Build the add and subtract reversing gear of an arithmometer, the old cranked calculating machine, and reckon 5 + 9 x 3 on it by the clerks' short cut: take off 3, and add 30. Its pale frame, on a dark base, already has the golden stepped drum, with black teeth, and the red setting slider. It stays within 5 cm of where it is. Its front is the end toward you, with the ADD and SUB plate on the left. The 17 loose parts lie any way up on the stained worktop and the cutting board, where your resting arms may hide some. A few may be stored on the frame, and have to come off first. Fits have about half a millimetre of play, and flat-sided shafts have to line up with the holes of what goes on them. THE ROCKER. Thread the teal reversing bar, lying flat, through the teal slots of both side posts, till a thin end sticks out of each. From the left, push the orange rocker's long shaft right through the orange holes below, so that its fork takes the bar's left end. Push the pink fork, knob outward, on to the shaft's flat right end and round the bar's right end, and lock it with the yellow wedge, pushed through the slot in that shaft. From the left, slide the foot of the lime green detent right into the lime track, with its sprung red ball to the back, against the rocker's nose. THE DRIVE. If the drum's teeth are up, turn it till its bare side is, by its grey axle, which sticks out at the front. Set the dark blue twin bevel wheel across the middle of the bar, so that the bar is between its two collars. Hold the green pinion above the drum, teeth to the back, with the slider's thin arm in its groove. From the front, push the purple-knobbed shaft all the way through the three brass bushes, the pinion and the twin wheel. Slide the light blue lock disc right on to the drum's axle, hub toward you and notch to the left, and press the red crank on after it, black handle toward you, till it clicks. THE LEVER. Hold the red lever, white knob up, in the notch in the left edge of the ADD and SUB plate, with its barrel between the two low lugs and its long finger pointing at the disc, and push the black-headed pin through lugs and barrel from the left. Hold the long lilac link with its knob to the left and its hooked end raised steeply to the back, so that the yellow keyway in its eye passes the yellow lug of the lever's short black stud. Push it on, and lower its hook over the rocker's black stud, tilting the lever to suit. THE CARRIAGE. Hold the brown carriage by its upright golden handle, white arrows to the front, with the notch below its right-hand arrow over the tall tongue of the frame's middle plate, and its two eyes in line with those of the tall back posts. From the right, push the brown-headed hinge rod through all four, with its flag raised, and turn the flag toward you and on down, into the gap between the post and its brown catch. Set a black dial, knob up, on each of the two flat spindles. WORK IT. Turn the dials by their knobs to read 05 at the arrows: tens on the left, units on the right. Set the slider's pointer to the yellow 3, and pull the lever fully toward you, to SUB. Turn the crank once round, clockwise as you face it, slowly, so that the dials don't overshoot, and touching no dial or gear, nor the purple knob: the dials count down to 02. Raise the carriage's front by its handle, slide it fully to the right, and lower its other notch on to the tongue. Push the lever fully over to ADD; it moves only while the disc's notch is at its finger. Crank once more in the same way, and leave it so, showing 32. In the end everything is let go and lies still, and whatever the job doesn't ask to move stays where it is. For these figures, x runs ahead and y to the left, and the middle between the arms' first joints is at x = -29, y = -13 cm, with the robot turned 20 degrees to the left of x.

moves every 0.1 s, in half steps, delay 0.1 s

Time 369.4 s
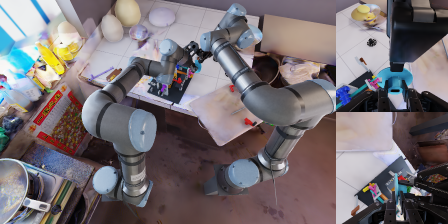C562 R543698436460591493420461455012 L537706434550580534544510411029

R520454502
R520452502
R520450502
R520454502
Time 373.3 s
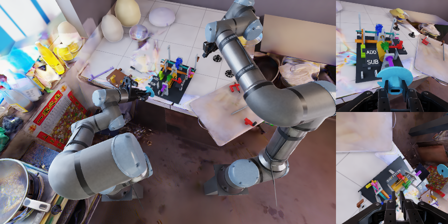C562 R547688436459591493420461455012 L468721399561563549573479435029

L500524524498492493490
L502532534498488490490
L505542539496486486490
L508550542495482485490
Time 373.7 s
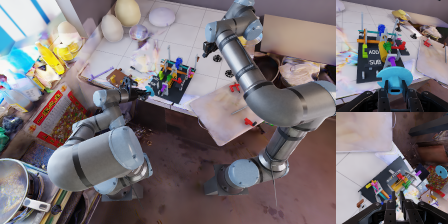C562 R547688436459591493420461455012 L467723402561561551575477438029

L513558543495480482490
L517564542494478479490
L521568537496478478490
L526570531496478475490
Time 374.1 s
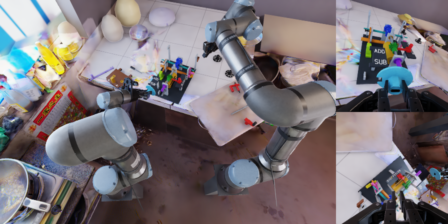C562 R547688436459591493420461455012 L468730407561558554578470445029

L531572522494478473490
L535572512495480472490
L538570502494480471490
L541568493494482471490
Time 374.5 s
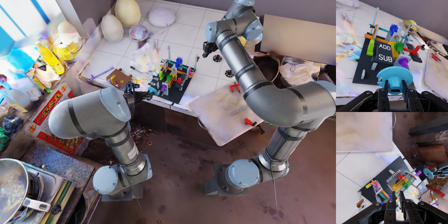C562 R547688436459591493420461455012 L472738410561552559579461453029

L542562486494484471490
L543558479495484472490
L541550475496486475490
L538544472496488478490
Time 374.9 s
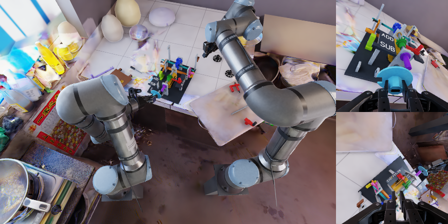C562 R547688436459591493420461455012 L476745409563546563577450460029

L534536471496492480490
L528530474496494483490
L522522482498496487490
L513514488497498492490
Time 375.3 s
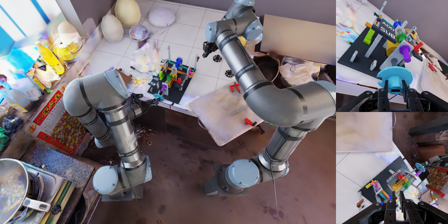C562 R547688436459591493420461455012 L480750406564541565574443464029

L509510492
L505506497
L504504498
L503504500
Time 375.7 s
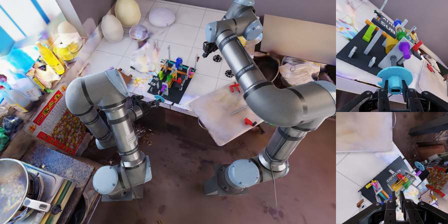C562 R547688436459591493420461455012 L481751405564540565573441465029

L503504500
hold
hold
hold
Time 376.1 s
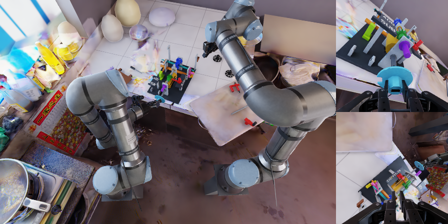C562 R547688436459591493420461455012 L482751404565540565572441465029

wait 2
L502498507
L505498512
L507498517
L510498519
L508498521
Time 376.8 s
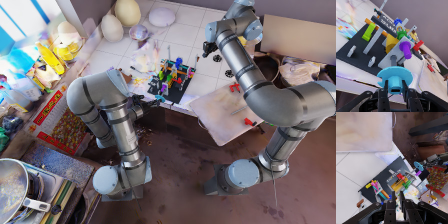C562 R547688436459591493420461455012 L482751406564540565573441465029

L510498519
L508498518
L507498517
L506498514
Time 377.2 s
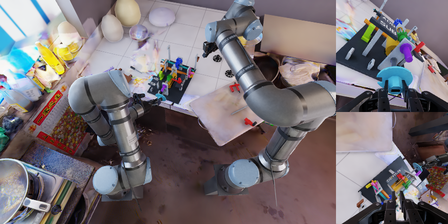C562 R547688436459591493420461455012 L483751408564540565573441465029

L505498512
L505498510
L505498510
L505498510
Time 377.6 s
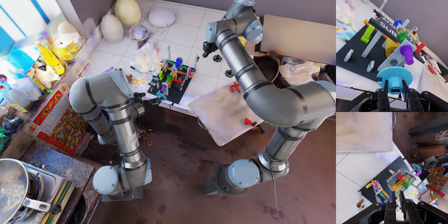C562 R547688436459591493420461455012 L484751409564540565573441465029

L503498508
L503500508
L503500508
L503500508
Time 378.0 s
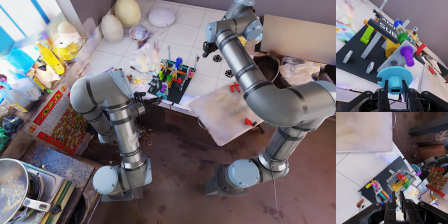C562 R547688436459591493420461455012 L484751410564540565573441465029

L505500507
L505500507
L503500505
L503500505
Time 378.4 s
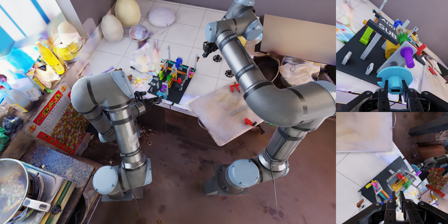C562 R547688436459591493420461455012 L485751411564540565573441465029

L503500505
L503500505
L503500508
L503500508
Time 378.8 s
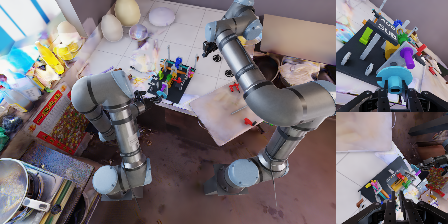C562 R547688436459591493420461455012 L485751412564540565573441465029

L502500507
L502500504
hold
hold
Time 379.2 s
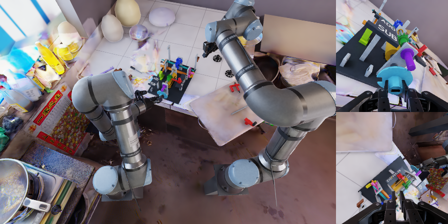C562 R547688436459591493420461455012 L486751413564540565573441465029

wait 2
L502500507
L505500512
L507500517
L510500519
L510500519
L508500518
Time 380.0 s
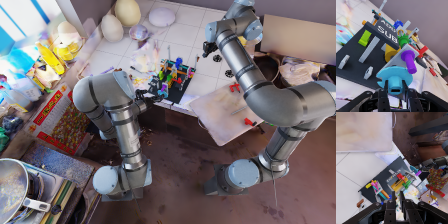C562 R547688436459591493420461455012 L486751415565540565572441465029

L507500517
L505500512
L505500512
L505500512
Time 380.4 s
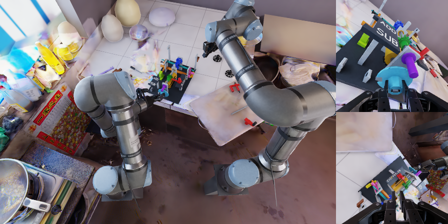C562 R547688436459591493420461455012 L487751417565540565572441465029

L503500511
L505500510
L505500510
L503500508
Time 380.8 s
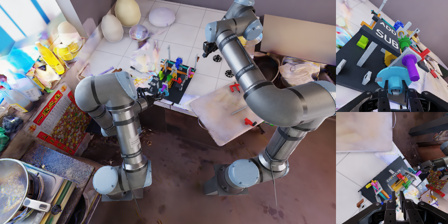C562 R547688436459591493420461455012 L488751418565540565572441465029

L503500508
L502500507
L502500507
L502500507
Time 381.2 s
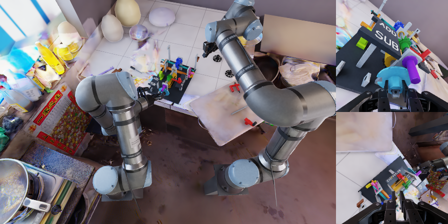C562 R547688436459591493420461455012 L488751419565540565572441465029

L502500507
L502500507
L503500508
L503500508
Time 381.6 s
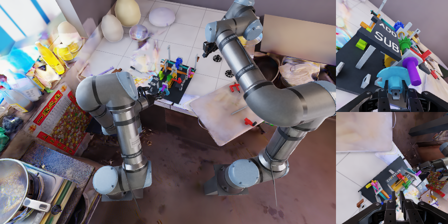C562 R547688436459591493420461455012 L489751420565540565572441465029

L503500508
L503500505
hold
hold
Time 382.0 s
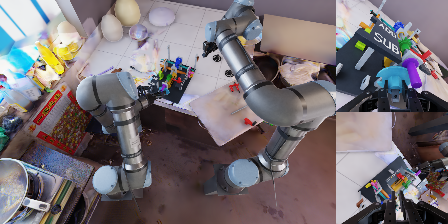C562 R547688436459591493420461455012 L489751421565540565572441465029

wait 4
L499500501508500512490
L499500501513500525490
L499500501519500539490
L499500501523500547490
L499500501524500551490
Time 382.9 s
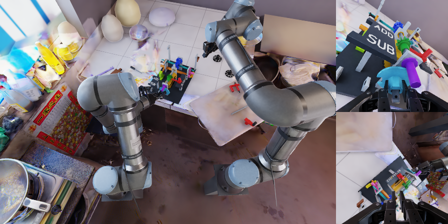C562 R547688436459591493420461455012 L489751421562542566576446463029

L499500501524500554490
L497500500524500554490
L497500500524500554490
L497498500526500555514
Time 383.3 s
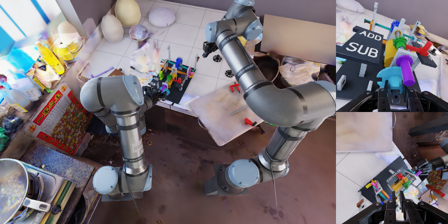C562 R547688436459591493420461455012 L489751421551548571586470458029

L497498500526500555509
L494492492519500541509
L489486482513498528509
L487480472508500515500
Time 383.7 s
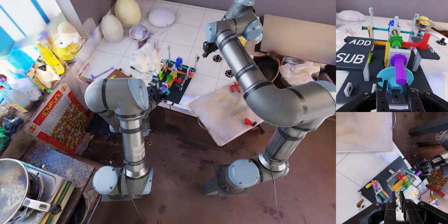C562 R547688436459591493420461455012 L489751421541550576590494456036

L484478467503500508500
L484476464
L481474464
L481474461
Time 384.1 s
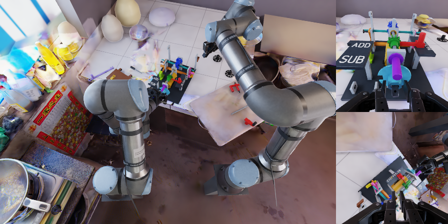C562 R547688436459591493420461455012 L487749418538551577590499456037

L482474463
L486482471
L490488481
L494492489
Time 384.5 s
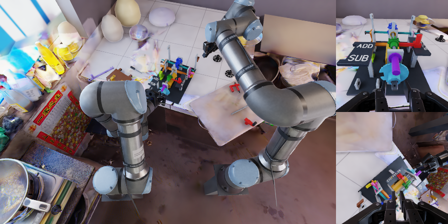C562 R547688436459591493420461455012 L485746413538551577590499456037

L497496495
L498496496
hold
hold
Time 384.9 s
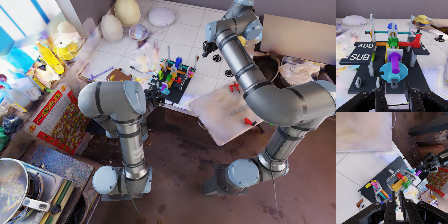C562 R547688436459591493420461455012 L484746412538551577590499456037

hold
R520476507500504500500
R565420517500512500500
R609366522500520500500
R620352518500522500500
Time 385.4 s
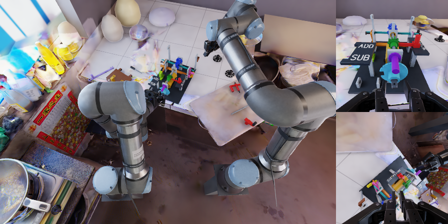C562 R550684437459591494419461456012 L484745412538551577590499456037

R597382514500518500500
R564422506500512500500
R536458502500506500500
R517480502
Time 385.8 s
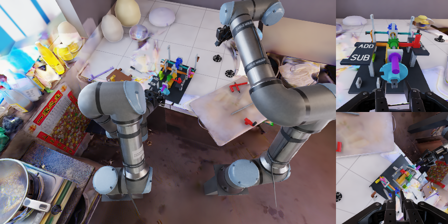C562 R562669439459591497416461462012 L484745412538551577590499456037

R509492502
R504498501
hold
hold
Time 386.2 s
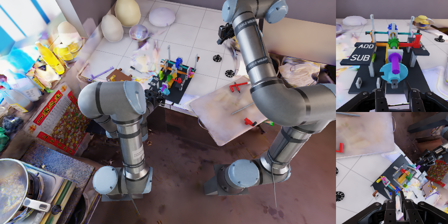C562 R563667439459591497416461463012 L484745412538551577590499456037

L495494490
L490488481
L487484475
L484478470
L482476466
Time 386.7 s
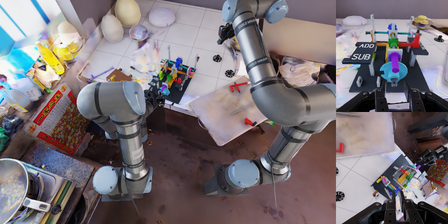C562 R564667439459591497416461463012 L484745411538551577590499456037

L482476466
L487482472
L490488481
L494494489
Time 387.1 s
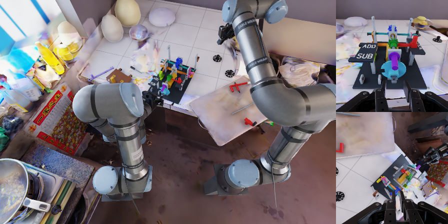C562 R563668439459591497416461463012 L482742407538551577590499456037

L497496495
L498498496
hold
hold
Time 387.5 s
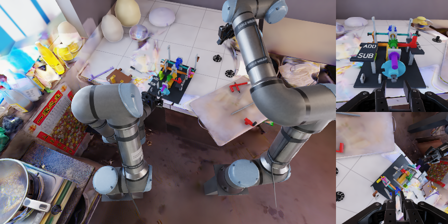C562 R563668439459591497416461463012 L481741406538551577590499456037

L501496501
L508486509500504503500
L515470519498508506500
L526450528496514507500
L536428532495520509500
L543408530494522510500
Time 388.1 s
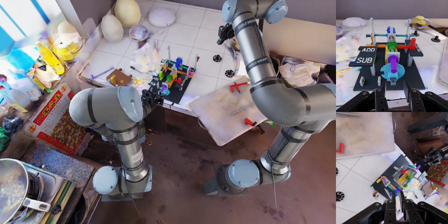C562 R563668439459591497416461463012 L482739407539552576589500455037

L547396523494524513500
L546390514494524513500
L541396505495522512500
L533416499496518507500
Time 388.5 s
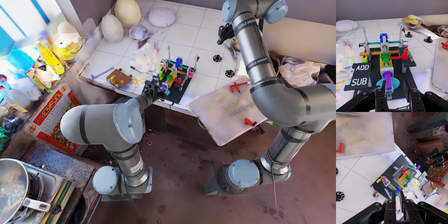C562 R563668439459591497416461463012 L488727410543556570584503446037

L523442499498512506500
L514464499499506501500
L508482499
L504490501
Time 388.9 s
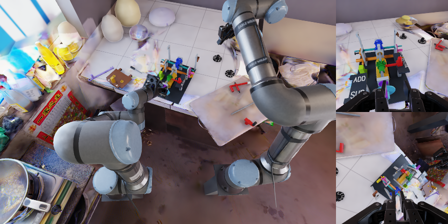C562 R563668439459591497416461463012 L491719410546558567580505441037

L504494501
L501496501
hold
hold
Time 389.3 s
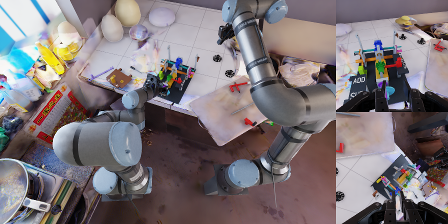C562 R563668439459591497416461463012 L491719410546558567580504441037

L504502504499502501500
L516506509499508504500
L537512519496516507500
L558522530495528512500
L586530542492538515500
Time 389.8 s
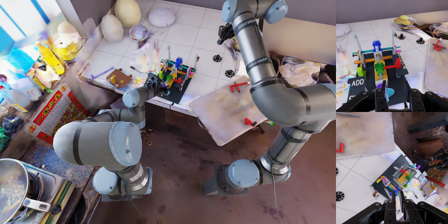C562 R563668439459591497416461463012 L492718411547559566579505439037

L613538547491550519500
L642544551489562522500
L669550548487572523500
L691556541487580523500
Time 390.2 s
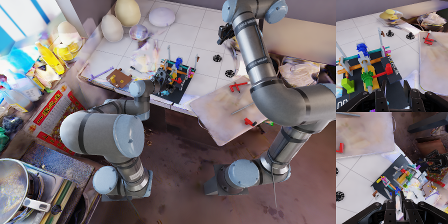C562 R563668439459591497416461463012 L505722417554565553565508424037

L713560528487588523500
L730564512487594521500
L743566491490600518500
L753566468490602515500
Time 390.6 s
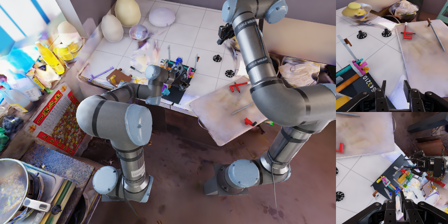C562 R563668439459591497416461463012 L530729421562573529533508406037

L695552467492578509500
L695550449492580506500
L697550432492580503500
L711552409490588502500
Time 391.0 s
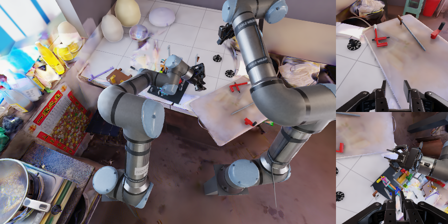C562 R563668439459591497416461463012 L557735418564577502497506400037

L719554389490592499500
L713552371487592497500
L700548359487586494500
L681544353487580491500
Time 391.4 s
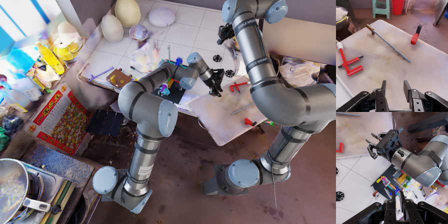C562 R563668439459591497416461463012 L582741406560576476460502408037

L660540356487572491500
L638534363490564491500
L612530377490554491500
L587524398491542492500
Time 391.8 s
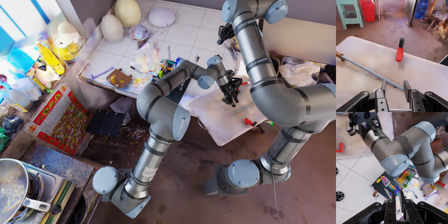C562 R563668439459591497416461463012 L603745389551573454434499425037

L561520426494530495500
L537514452496518496500
L520510472497510497500
L509508487
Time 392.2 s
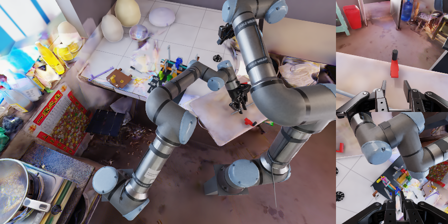C562 R563668439459591497416461463012 L611747379546570445424499435037

L504508493
L501506496
L500506497
L500506500
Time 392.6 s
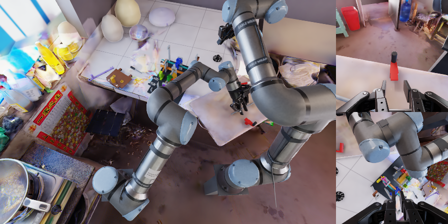C562 R563668439459591497416461463012 L612747378546569444423499436037

L500506500
L499504501
hold
hold
hold
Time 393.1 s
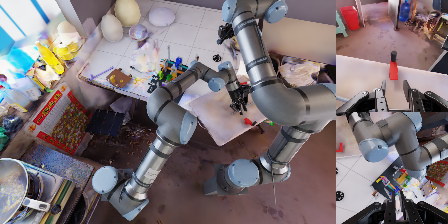C562 R563668439459591497416461463012 L612748378546569444423499436037

hold
L505506494501500501509
L509516487504498501509
L516524479504496501509
L517528475504496501509
L518528473506494500500
